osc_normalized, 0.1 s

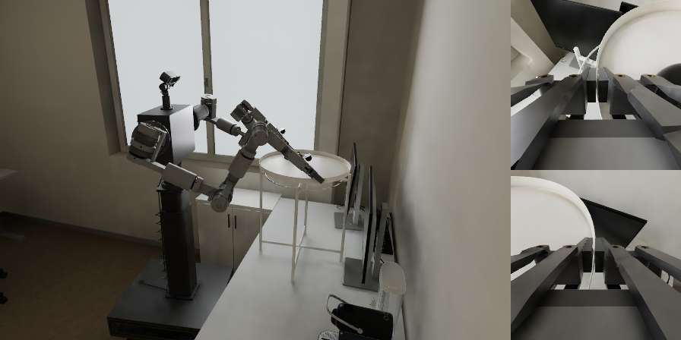R 821 -272 581, 71 25 -66, 33 -95 -1, 3. L 674 134 587, 65 24 -72, 34 -94 -1, 3. Base. Camera 762 -1618 1103, -15 93 -34, 99 16 0

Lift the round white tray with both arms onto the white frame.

[0.001, 0.004, 0.000, 0.000, 0.000, 0.000, 1.00, 0.000, 0.003, -0.001, 0.000, 0.000, 0.000, 1.00, 0.004, 0.016, 0.011]
